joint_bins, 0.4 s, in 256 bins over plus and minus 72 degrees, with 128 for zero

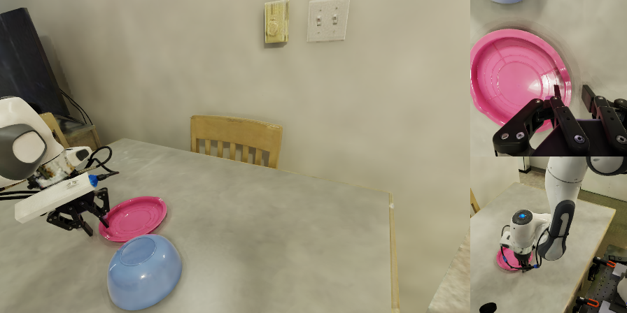R joints 16 23 -7 -142 -32 172 -18, 484 89 24, 15 -10 -98, -82 54 -18, 36. Camera 280 -467 435, 76 46 -46, 49 -87 -7

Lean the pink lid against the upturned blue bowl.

128 128 128 128 128 128 128 94
